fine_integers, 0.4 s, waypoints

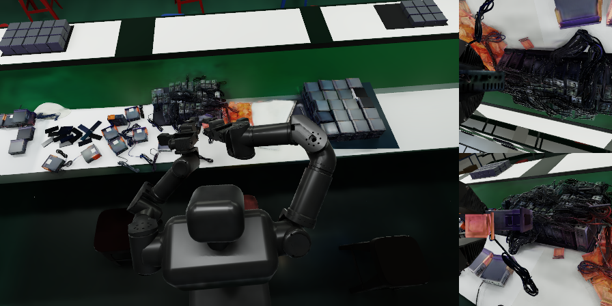R 555 40 233, 64 46 -61, -64 -11 -76, 28. L 588 83 210, 80 -22 -55, 59 11 80, 28. Camera -140 -38 1232, 48 -2 -88, -8 -100 -2
55498,4042,23317,-18330,13083,-3578,2759,58835,8277,21011,15754,15638,5861,2777

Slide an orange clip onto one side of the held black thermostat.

55782,4397,24099,-18223,12888,-3713,0,58873,8239,21426,15712,15584,5879,0
